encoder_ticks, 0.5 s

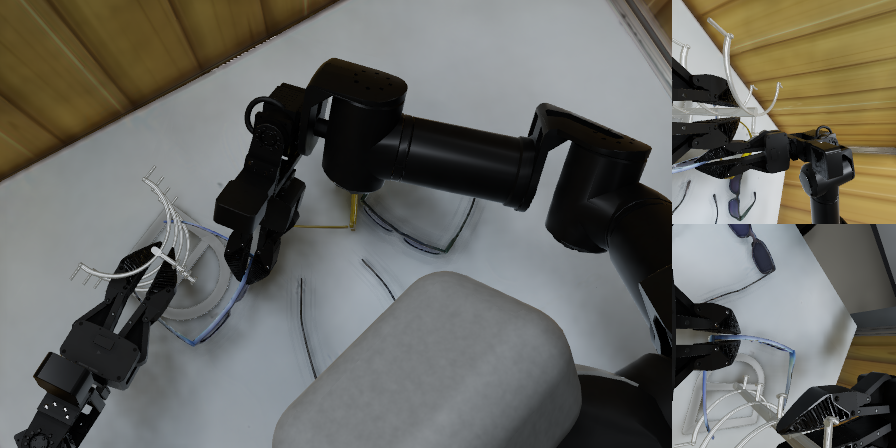R joints -36 -19 55 -87 11 10 85, 316 72 94, -42 52 -74, 79 62 -1, 6. L joints 28 20 11 -124 9 10 -53, 373 143 193, 57 -78 -25, -82 -57 -6, 12. Camera 159 23 1115, 15 -9 -98, -49 -87 0
1633,1836,2669,1057,2174,2157,3017,6,2362,2279,2173,637,2145,2165,1446,12

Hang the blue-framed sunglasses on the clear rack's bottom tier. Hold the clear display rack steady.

1544,1908,2700,1219,2145,2128,2960,0,2362,2279,2173,637,2145,2165,1446,6
